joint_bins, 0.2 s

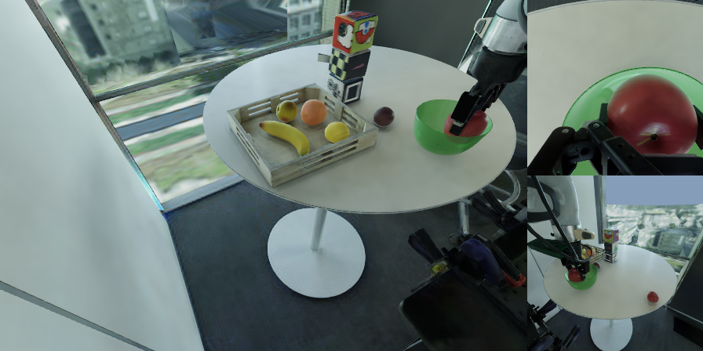R joints -5 -7 -3 -155 1 147 -17, 392 -56 78, -4 2 -100, -15 99 2, 72. Camera 162 535 449, 63 -26 -73, -45 -89 -7

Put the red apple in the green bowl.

128 131 128 128 128 131 129 90
